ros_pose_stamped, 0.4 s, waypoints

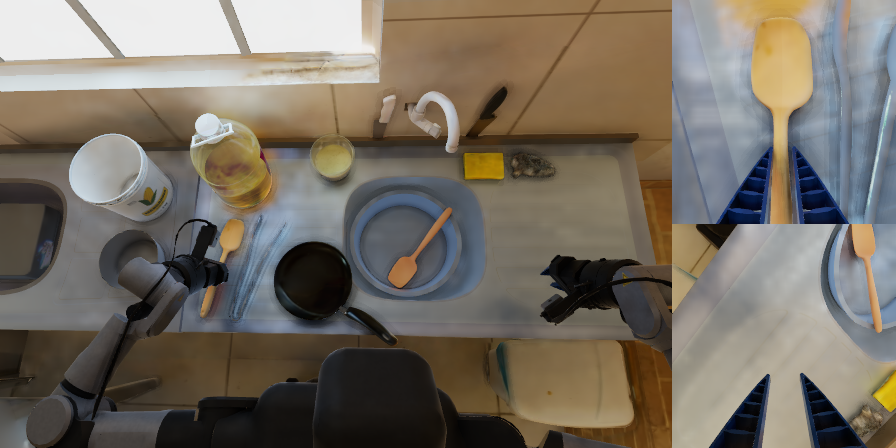R 308 -437 110, 18 17 -97, 70 67 24, 30. L 346 366 29, 37 -10 -92, -24 -97 0, 18. Camera 150 -15 1054, 29 7 -95, 2 -100 -7
right_pose: {position: {x: 0.3076, y: -0.4369, z: 0.1100}, orientation: {x: 0.392, y: 0.912, z: 0.113, w: 0.048}}
right_gripper: {position: 0.0298}
left_pose: {position: {x: 0.3462, y: 0.3661, z: 0.0290}, orientation: {x: 0.974, y: -0.119, z: 0.192, w: 0.026}}
left_gripper: {position: 0.0185}

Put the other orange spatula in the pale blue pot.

right_pose: {position: {x: 0.3076, y: -0.4371, z: 0.1099}, orientation: {x: 0.392, y: 0.912, z: 0.113, w: 0.048}}
right_gripper: {position: 0.0300}
left_pose: {position: {x: 0.3001, y: 0.3369, z: 0.0899}, orientation: {x: 0.974, y: -0.118, z: 0.192, w: 0.026}}
left_gripper: {position: 0.0000}
